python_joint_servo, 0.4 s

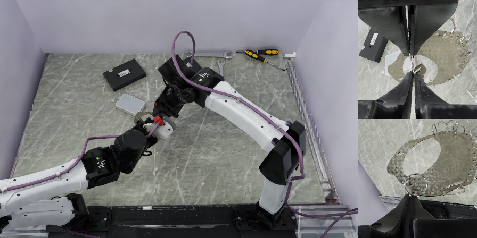R joints 47 104 104 -57 -2 76, 280 55 231, 35 42 -84, -38 -75 -54, 1. L joints -62 60 40 -1 -38 20, 245 79 221, 89 -38 -27, -46 -71 -53, 3. Camera -177 10 952, 51 -3 -86, -1 -100 3
right.servo_j([0.820, 1.810, 1.814, -0.997, -0.033, 1.332])
right.gripper.move(0.001)
left.servo_j([-1.083, 1.041, 0.690, -0.018, -0.657, 0.351])
left.gripper.move(0.003)

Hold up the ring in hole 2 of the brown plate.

right.servo_j([0.820, 1.815, 1.826, -1.009, -0.035, 1.320])
right.gripper.move(0.000)
left.gripper.move(0.000)
